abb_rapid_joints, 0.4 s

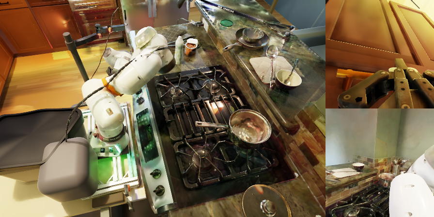R joints 22 65 56 -122 -112 122 131, 123 552 59, 34 22 -91, -35 93 10, 1. Camera 144 -530 1105, 12 58 -80, 98 -20 0
MoveAbsJ [22.2,65.3,55.7,-122.0,-111.7,122.2,130.9], vmax, fine, tool0;
g_MoveTo 0.6;

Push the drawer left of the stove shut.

MoveAbsJ [22.4,63.3,55.0,-122.3,-113.1,119.4,133.4], vmax, fine, tool0;
